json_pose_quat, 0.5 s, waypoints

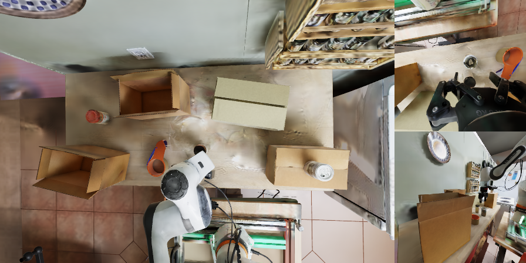R 316 134 151, -2 0 -100, 13 99 0, 88. Camera 449 -2 1062, 1 14 -99, 0 -99 -14
{"arm": {"position": [0.316, 0.134, 0.151], "rotation": [0.011, -0.064, -0.998, -0.001], "gripper": 0.088}}

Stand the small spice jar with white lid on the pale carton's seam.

{"arm": {"position": [0.299, 0.144, 0.062], "rotation": [0.004, -0.078, -0.997, -0.001]}}
